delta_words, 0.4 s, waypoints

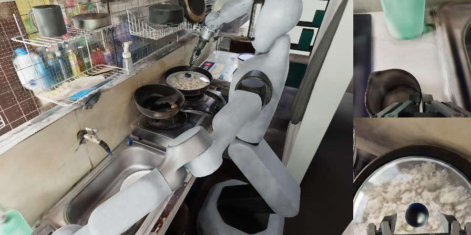R 88 534 1367, -43 90 2, 4 0 100, 64. L -359 754 309, -44 86 28, 53 0 85, 5. Camera 998, 0 57 82, 100 0 0

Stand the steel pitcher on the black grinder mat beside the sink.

R right 0 open 1 L left 3 up 2 away 1 tipleft 1 close 5
